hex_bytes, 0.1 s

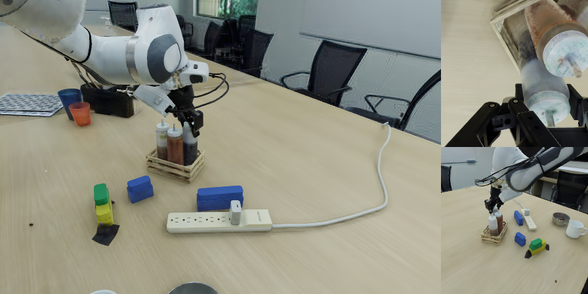R -69 354 660, 19 96 22, -69 -3 72, 49. Camera 502, 3 53 85, 100 -6 0

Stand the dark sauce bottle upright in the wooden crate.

80C7FF824800800800E63
